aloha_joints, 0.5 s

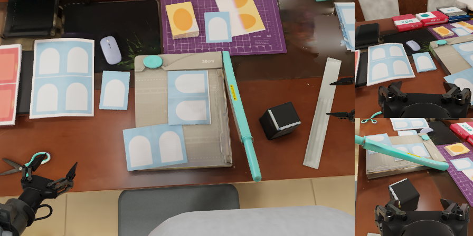R joints 79 6 -138 74 53 20 -67, 432 -441 210, 25 66 -71, 96 -27 9, 89. L joints 118 -68 -71 -137 -23 32 32, 293 314 213, 77 -26 -58, -31 -95 0, 89. Camera 111 10 1088, 31 -2 -95, -5 -100 0
[2.053, -1.188, -1.238, -2.392, -0.401, 0.562, 0.567, 1.00, 1.384, 0.101, -2.414, 1.289, 0.934, 0.342, -1.172, 1.00]

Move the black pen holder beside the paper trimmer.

[2.053, -1.188, -1.238, -2.392, -0.401, 0.562, 0.567, 1.00, 0.900, 0.474, -2.264, 1.048, 1.088, 0.676, -1.254, 1.00]
